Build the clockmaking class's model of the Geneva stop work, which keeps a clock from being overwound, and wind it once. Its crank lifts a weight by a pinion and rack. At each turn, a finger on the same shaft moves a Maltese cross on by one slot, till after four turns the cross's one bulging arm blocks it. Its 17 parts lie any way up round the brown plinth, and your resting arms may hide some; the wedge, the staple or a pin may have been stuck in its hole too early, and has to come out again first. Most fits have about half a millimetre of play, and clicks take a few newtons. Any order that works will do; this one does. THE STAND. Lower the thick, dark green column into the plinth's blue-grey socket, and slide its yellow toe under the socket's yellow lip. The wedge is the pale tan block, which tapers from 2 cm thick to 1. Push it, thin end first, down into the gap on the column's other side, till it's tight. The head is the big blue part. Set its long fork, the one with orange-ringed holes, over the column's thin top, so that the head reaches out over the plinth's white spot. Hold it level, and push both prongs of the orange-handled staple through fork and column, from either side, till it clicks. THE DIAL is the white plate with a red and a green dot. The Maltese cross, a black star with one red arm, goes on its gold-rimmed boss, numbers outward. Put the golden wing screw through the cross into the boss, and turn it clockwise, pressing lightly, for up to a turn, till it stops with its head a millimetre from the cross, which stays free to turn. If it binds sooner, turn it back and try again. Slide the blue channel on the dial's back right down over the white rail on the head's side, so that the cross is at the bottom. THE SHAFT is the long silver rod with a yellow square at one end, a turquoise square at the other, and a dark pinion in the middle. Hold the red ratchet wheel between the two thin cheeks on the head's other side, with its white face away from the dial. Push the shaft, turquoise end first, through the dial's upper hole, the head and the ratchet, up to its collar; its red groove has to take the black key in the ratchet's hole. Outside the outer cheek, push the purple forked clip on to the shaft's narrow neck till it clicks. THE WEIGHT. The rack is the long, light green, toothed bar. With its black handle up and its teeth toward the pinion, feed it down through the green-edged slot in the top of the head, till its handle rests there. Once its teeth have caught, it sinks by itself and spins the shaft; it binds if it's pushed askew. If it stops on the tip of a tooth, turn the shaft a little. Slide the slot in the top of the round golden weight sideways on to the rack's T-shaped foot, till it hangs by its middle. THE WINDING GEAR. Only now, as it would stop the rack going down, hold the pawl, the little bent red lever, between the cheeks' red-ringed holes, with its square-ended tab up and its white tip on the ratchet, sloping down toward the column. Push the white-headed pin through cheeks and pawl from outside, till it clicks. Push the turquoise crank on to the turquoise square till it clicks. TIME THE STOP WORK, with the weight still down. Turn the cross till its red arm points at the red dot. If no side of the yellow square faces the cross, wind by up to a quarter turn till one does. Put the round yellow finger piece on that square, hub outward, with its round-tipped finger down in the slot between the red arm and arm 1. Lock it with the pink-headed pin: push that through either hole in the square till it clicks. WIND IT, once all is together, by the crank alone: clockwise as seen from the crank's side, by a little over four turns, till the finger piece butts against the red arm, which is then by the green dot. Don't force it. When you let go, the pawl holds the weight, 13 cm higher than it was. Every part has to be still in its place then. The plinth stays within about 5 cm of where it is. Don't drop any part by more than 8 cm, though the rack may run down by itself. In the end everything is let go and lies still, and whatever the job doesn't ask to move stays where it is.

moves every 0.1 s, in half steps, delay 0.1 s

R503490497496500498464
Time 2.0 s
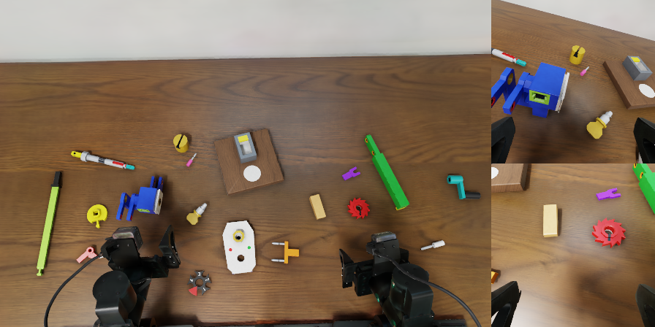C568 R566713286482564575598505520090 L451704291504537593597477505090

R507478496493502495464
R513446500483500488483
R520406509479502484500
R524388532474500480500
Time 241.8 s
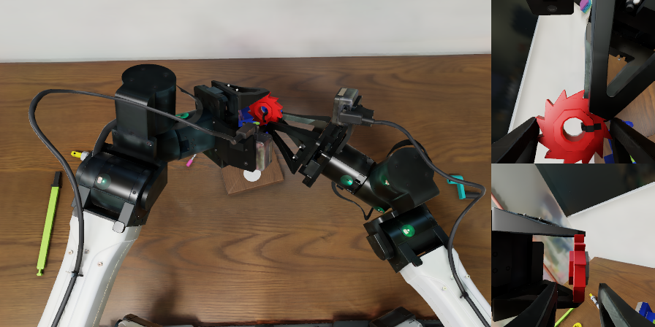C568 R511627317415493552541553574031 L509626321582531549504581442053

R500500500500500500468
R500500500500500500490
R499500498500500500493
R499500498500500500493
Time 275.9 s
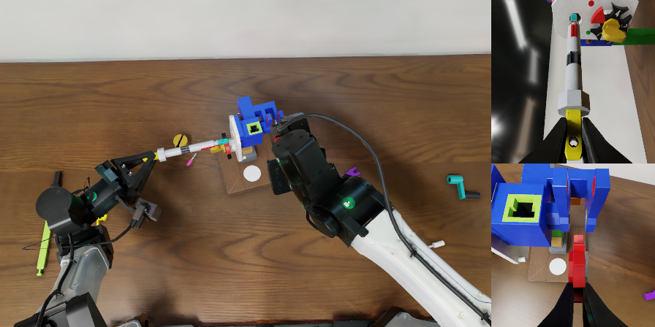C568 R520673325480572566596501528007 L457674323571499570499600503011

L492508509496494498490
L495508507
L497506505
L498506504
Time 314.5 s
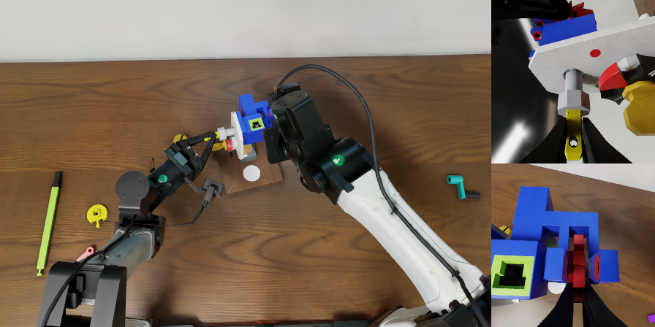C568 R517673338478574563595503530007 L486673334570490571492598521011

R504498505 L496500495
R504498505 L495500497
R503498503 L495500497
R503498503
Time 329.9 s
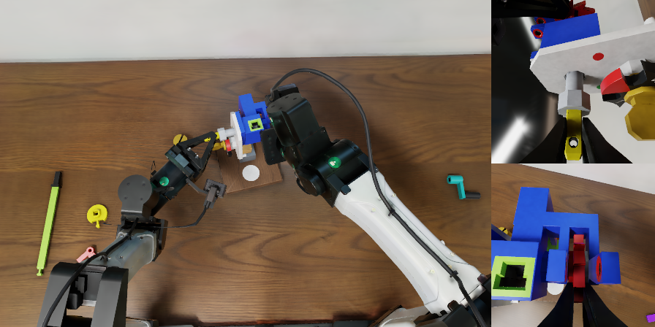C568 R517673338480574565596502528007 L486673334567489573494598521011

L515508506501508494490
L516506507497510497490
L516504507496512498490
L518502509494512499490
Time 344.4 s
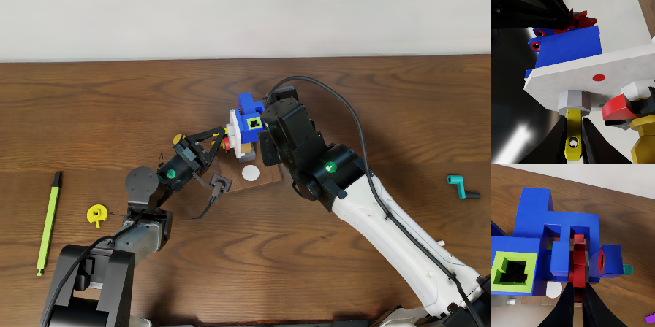C568 R516672338482571568597499526007 L490673336571487569495597524011

R493502488 L497504490
R493502488 L495504491
R494502489 L496504493
R494502489 L496504493
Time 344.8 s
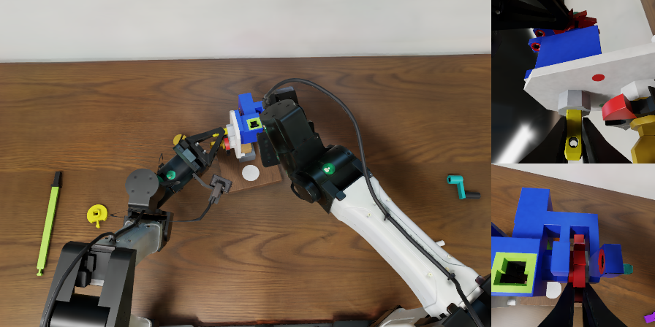C568 R516672338483571568597499525007 L490673336571486569495597525011

R494502489 L496504493
R494502489 L496504493
R492500491 L496502493
R492502491 L496502493496496495490
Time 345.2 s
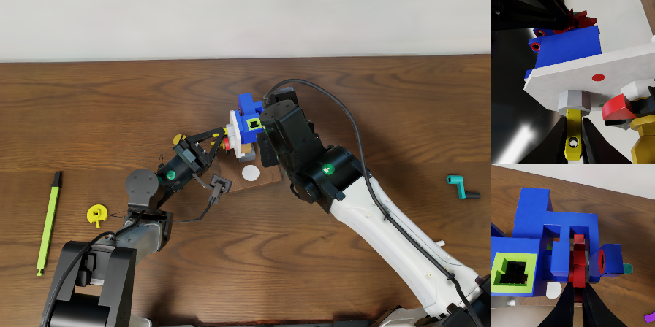C568 R516672338484571568597499524007 L490673336571486569495597525011

R494498492 L496502493496496495490
R492498494 L496502493496496495490
R492498494 L498502491
R493498495 L498502491
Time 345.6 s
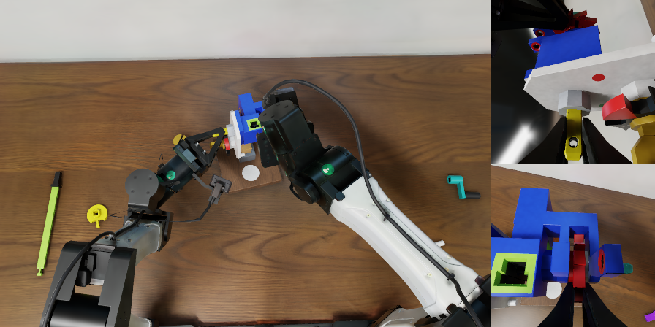C568 R516673337484571568597499524007 L490673336572486568495597525011

R493498495 L498502491
R493498495 L498502491
R493498495 L498502491
R493496495 L498502491
R495496497 L498502491
R495496497 L498502491
R495496497 L498502491
R495496497 L498502491
R495496497 L498502491
R496496498 L498502491
R496496498 L498502491
R496496498 L498502491
R496496498 L496502493
R496496498 L496502493
R496496498 L496502493
R496496498501498502520 L496502493
R496496498501498502520 L496502493
R497496503501498502514 L496502493
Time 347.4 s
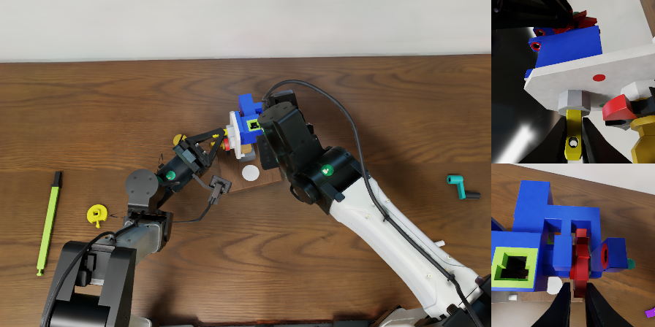C568 R515674334482574565596500527026 L490673336572486568495597525011

R510490518507506502500 L498502491
R510490518507506502500 L499502493
R511490517507506502500 L499502493
R511494514506504501500 L501500494
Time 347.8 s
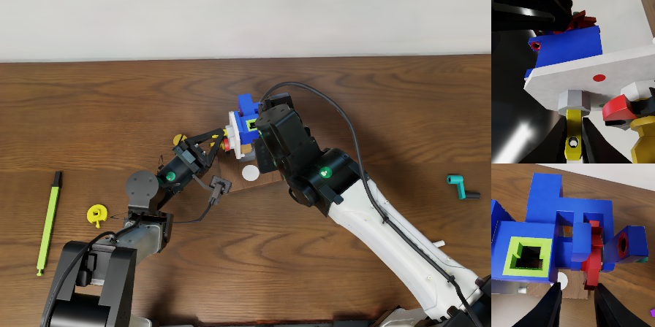C568 R514674335481573565596500527026 L490674336571486569496597524011

R508496509 L501500494
R508500506 L502500496
R507506502
R507506502
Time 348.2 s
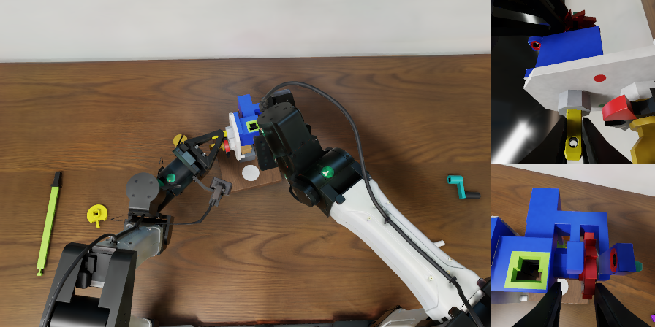C568 R514672336480571567596501527026 L490674335570486570497597523011

R507506502
R506506501
R506506501
R504506499
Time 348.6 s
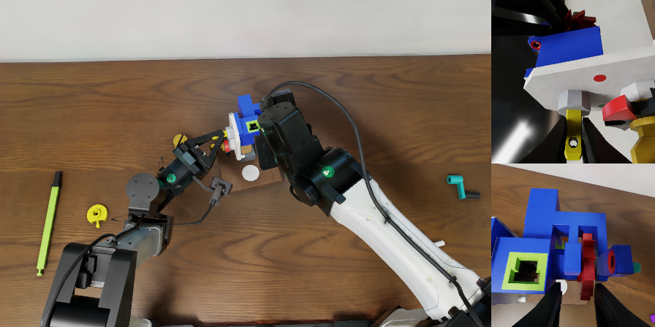C568 R515672336481571567596501527026 L490674335570486570497597523011

R503504500
hold
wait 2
L498498501501500502514
L500498500501500502510
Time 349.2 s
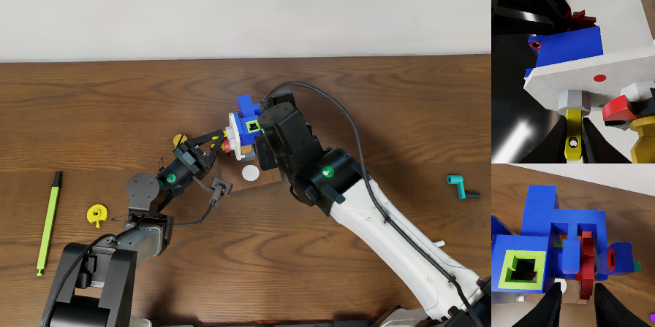C568 R515673336481572567596500527026 L490674335570486570497597523012

L498498501501500502507
L494506505
L494506505
L494506505
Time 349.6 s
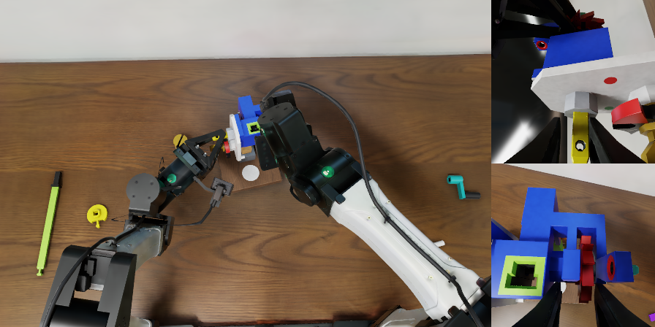C568 R515673336481572567596500526026 L490673334571485569497597524021

L494506505
L495506504
L498506504
L498506504
L497504503
L498504504
L498504504
L498504504
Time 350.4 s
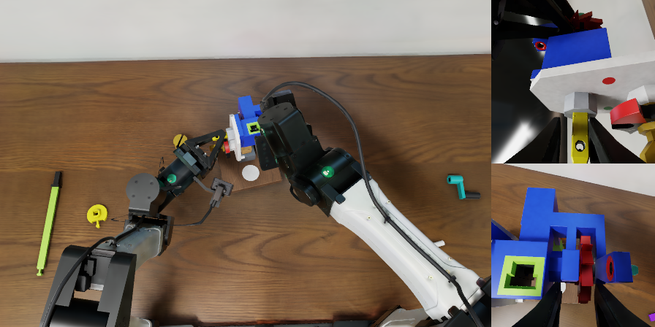C568 R515673336481572567596500526026 L490673334571485569496597524021

L498504504
hold
hold
hold
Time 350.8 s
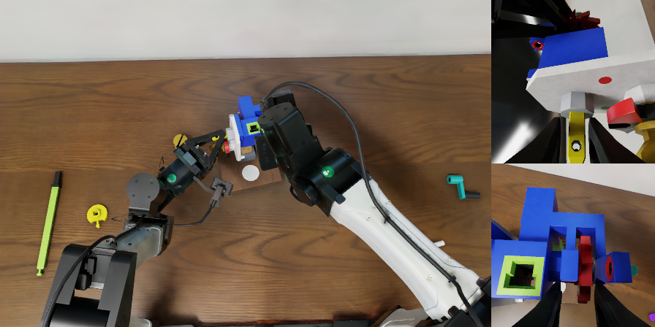C568 R515673336482572567596500526026 L490673335571486569496597524021

hold
R499498498 L497498500
L494500499
R499494496 L492500496
R501490492 L492500494
R503484487 L489502486
R503476485 L486504480
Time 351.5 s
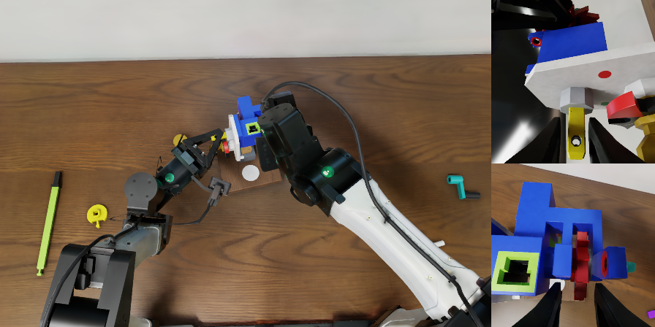C568 R516674335483573566596499526026 L489674335570486570496597524021

R506464479 L482506471
R505454475505502503500 L478508464
R518446472505506506500 L469506453
R528442474504510507500 L466502445
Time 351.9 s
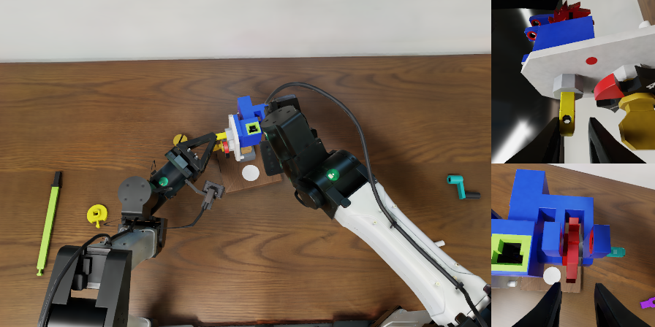C568 R518673332485575565597497526026 L485675333570487570495597523021

R565470501499524511500 L455496451483504483500
R595500528495536512500 L448492462465506467500
R620542539487548513500 L450484474451508452500
R620574533479548512500 L459488482442510444500
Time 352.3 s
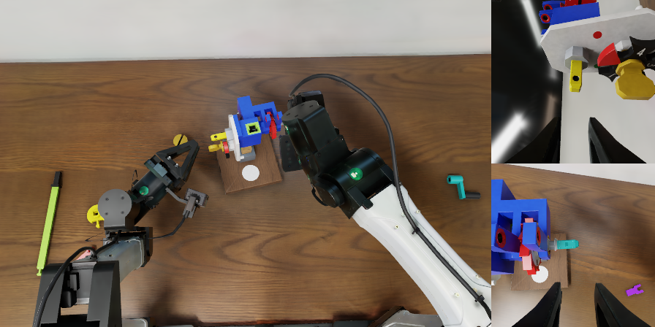C568 R533671335495576565600500508026 L474674329567487573506599513021

R611594523476552517500 L466484487439510441500
R607602521475554520500 L468476493439510439500
R595618512472560523500 L468464495445508436500
R588622503471566524500 L467458498448506437500
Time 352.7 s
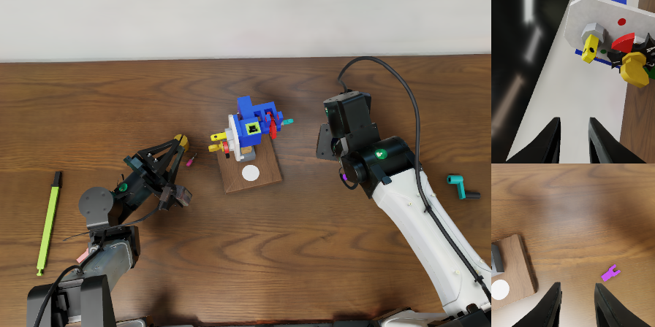C568 R552683338507583556598504482026 L468674329565491575531594485021

R565618494472570526500 L469460497445506436500
R548612486475574523500 L469458497445506436500
R524610478477578519500 L471454496448504437500
R511608473480582514500 L472454494448504434500
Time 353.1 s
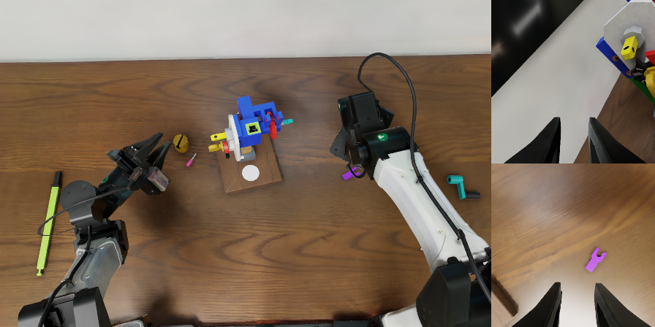C568 R564700338517591539585507448026 L461671331563493578557571460021

R503608475487582506500 L474454493450504435500
R496608480493582498500 L472454492448504434500
R497588487497560497500 L474452490451502434500
R505568493502542496500 L476450489451502434500
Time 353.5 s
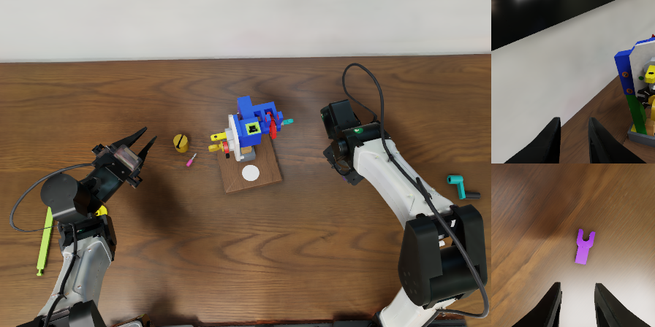C568 R565718334526594521559501419026 L455667331560496580576536445021

R509534498505526496500 L477452488455502436500
R508522494502514496500 L479452486458500439500
R505518493499508496500 L487460487468502451500
R504518492497504497500 L494464487478502464500
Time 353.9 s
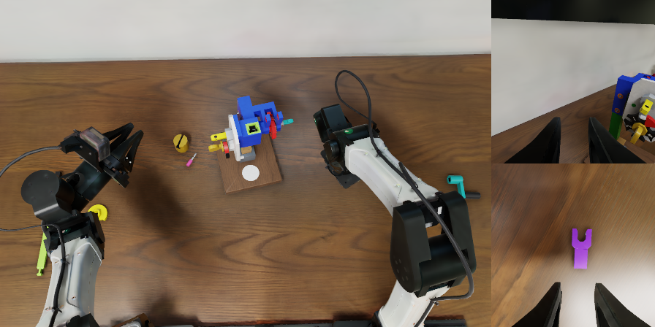C568 R565722335529594519548503413026 L450662331557497582582496443021

R502516493 L501474489488502479500
R502516493 L504480489494502489500
R502514493 L505480491
R502508496 L504478492
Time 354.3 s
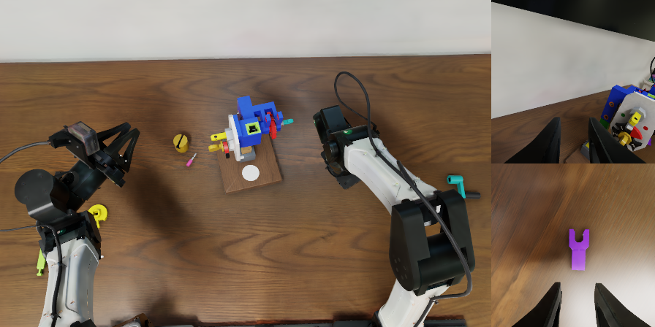C568 R566724334530594518547502412026 L449661330557498582580481444021

R499504498 L504478492
L504480492
L504484492
L502492496
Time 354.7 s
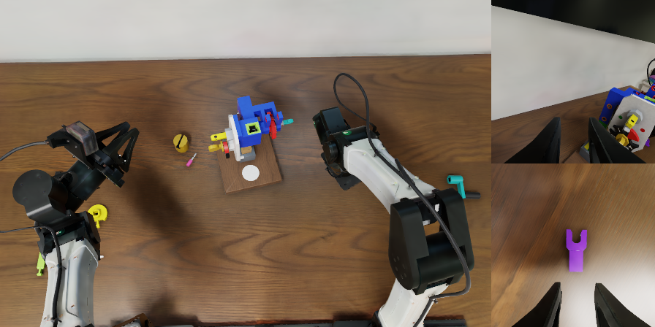C568 R566724334531594517547501412026 L449659329557497582580482443021

L502496499
hold
hold
hold
R503504500500500500518
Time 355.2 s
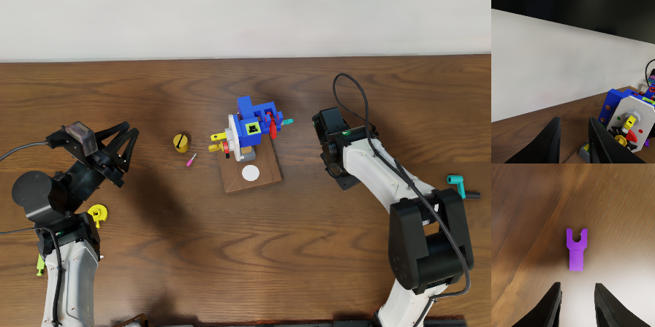C568 R566724334531594517547501412026 L449659329558496582580482443021

R504510502500502500518
R507514502500502500509
R507514502
R508514501
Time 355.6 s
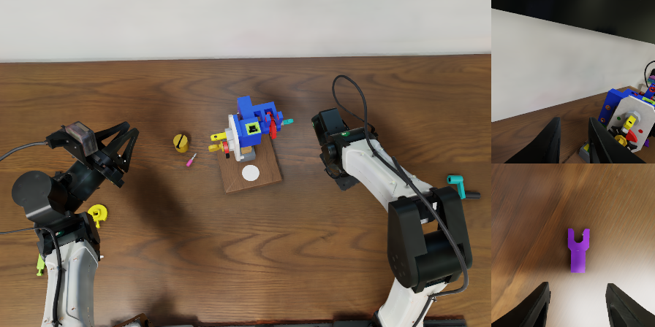C568 R566726334531594518547501412044 L449659329558496582580482443021

R510512502
R511514501
R511512501
R513512503
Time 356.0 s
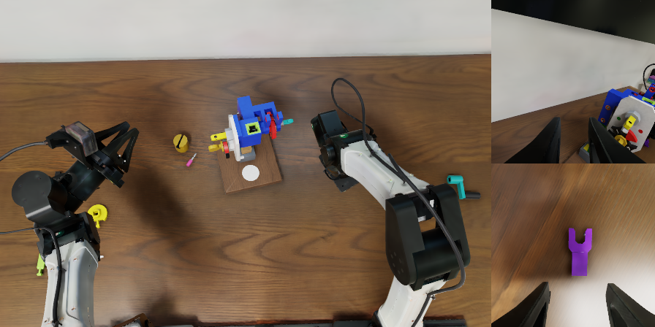C568 R566728334531594518547502412044 L449659329558496582580482443021

R511512504
R514514504
R515514503
R517514502
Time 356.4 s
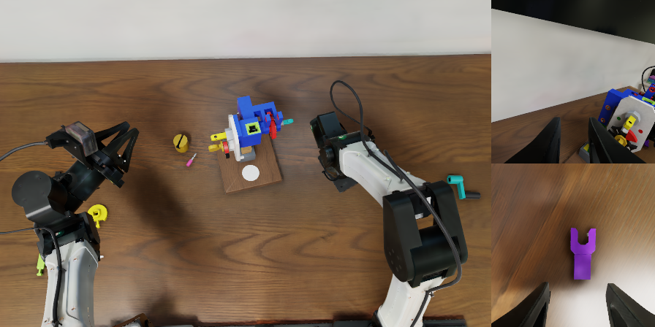C568 R566731335530593518547502412044 L449659329558496582580482443021

R517514502
R517514502
R520514502
R520512502
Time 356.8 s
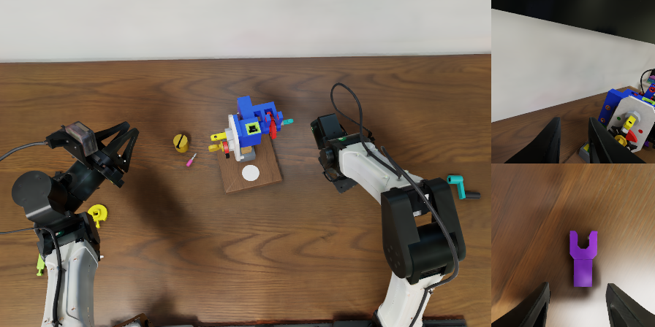C568 R566733335531593518546502411044 L449659329558496582580482443021

R518512503
R514508501
R513504500
R513502500
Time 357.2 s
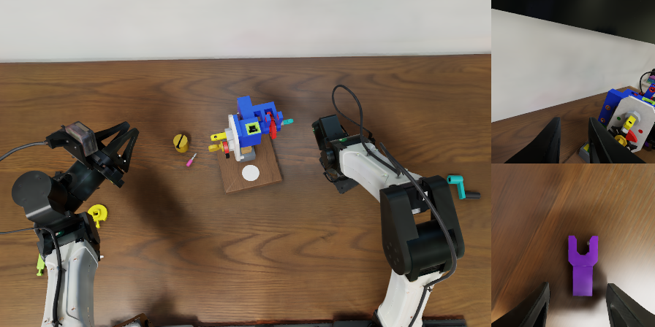C568 R567735335531593518546502411044 L449659329558496582580482443021

R513500503
R513500503
R510500502
R504500502
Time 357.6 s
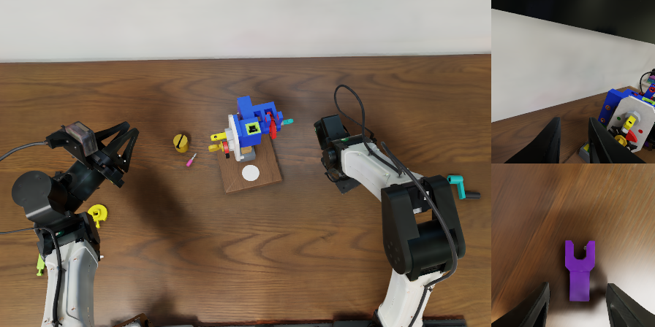C568 R569735335531593517546501411044 L449659329558496582580482443021

hold
hold
hold
R498498501501498502460
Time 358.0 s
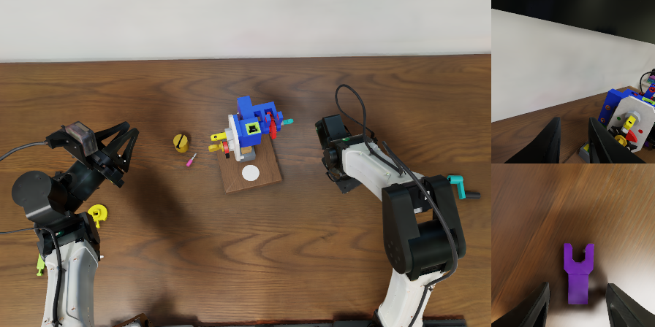C568 R569735335531593517547501412044 L449659329558496582580482443021

R498498501501500502460
R500498500498500501480
R499498498498500501487
R499500498498500501487
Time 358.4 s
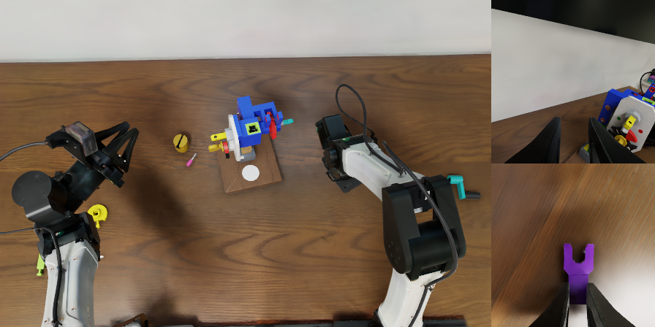C568 R569735336531593518547501412014 L449659329558496582580482443021

R497498500501500502487
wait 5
R499496498
R499492498
R499486498
R498478501
R498468501
R496452508
R497438515507500502490
R465418526506498523490
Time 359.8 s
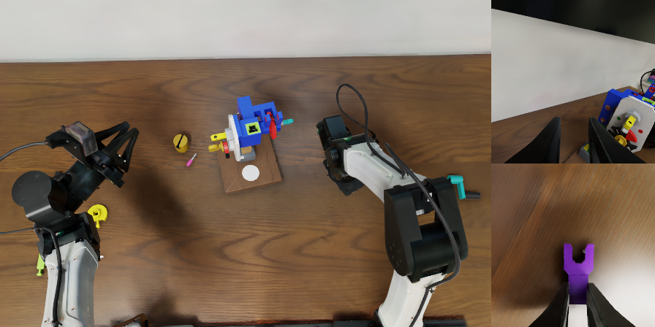C568 R569734332531594513547497412014 L449659329558496582580482443021

R437406533504496546490
R409400533502494568490
R393402528499492581490
R382398519498488587490
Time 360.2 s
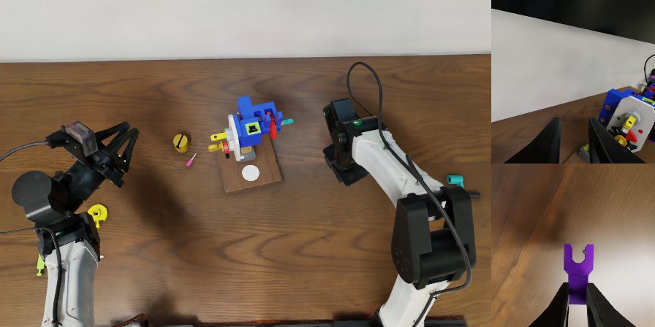C568 R562722334510599508547503412014 L449659329558496582580482443021

R378390515498488589490
R377372510501488592490
R381358509502488594490
R389344506503486596490
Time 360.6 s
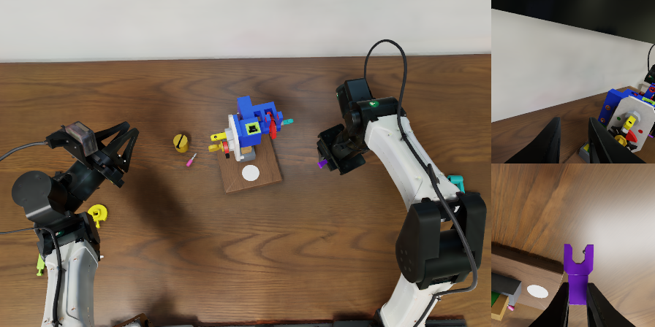C568 R544707334464593501544518412014 L449659329558496582580482443021

R394332504506486596490
R405324500509488596490
R414316496509488596490
R429314496509488593490
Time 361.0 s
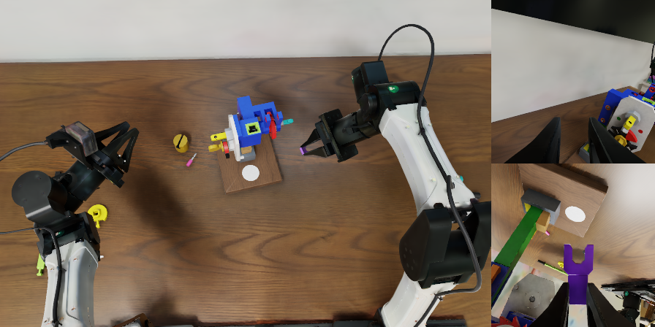C568 R531687333427569497535534413014 L449659329558496582580482443021

R442314496511488592490
R457354501511490574490
R470396504508492558490
R481432505508494538490
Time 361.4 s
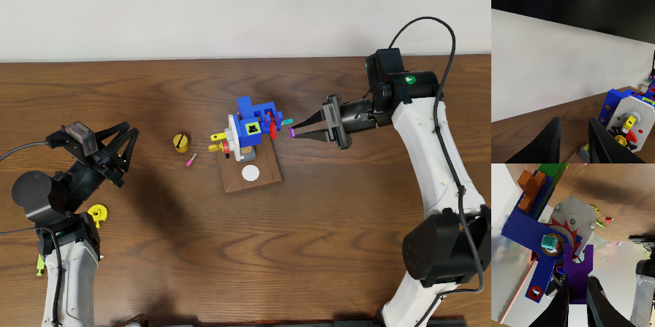C568 R525669333409541495525545414014 L449659329558496582580482443021

R489454506506496523490
R495468507507498515490
R496474508508498509490
R496478508508498509490
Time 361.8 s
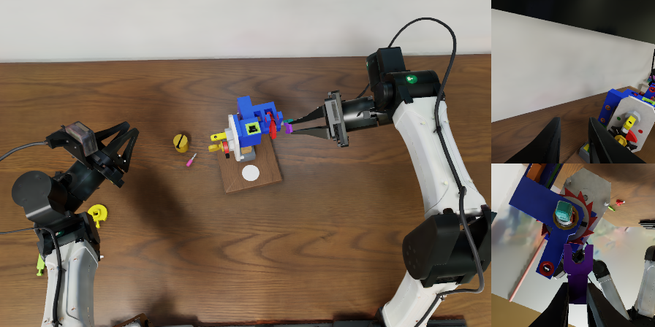C568 R523664333405532494521547414014 L449659329558496582580482443021

R498480510506498508490
R498486507505498506490
R499494506
hold
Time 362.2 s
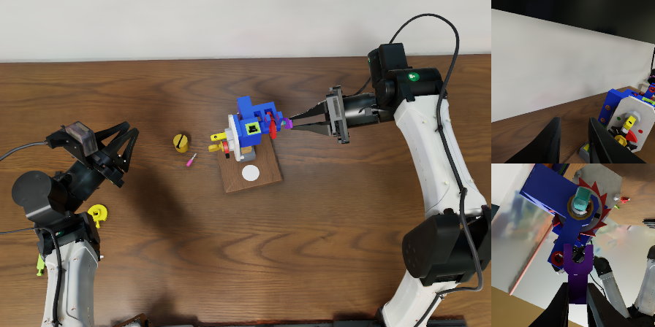C568 R523662334404529495520550416014 L449659329558496582580482443021

hold
hold
hold
hold
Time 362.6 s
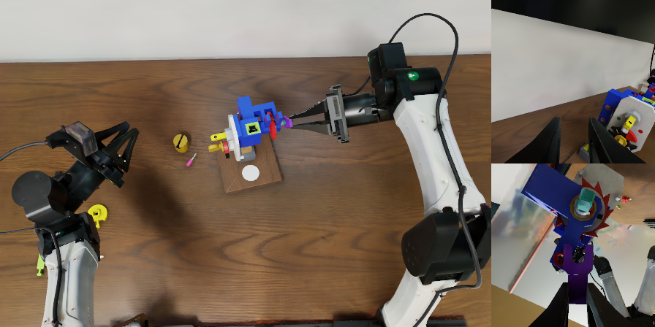C568 R523662334404528494520551416014 L449659329558496582580482443021

R497506500
R496508501
R494512499
R494516499
R493520498493500498490
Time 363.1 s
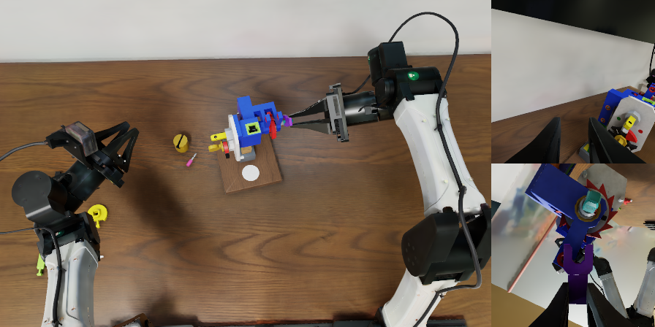C568 R523662335404528495520553418014 L449659329558496582580482443021

R493524498490500498490
R495522497490500498490
R495522497490500498490
R495520497490500498490
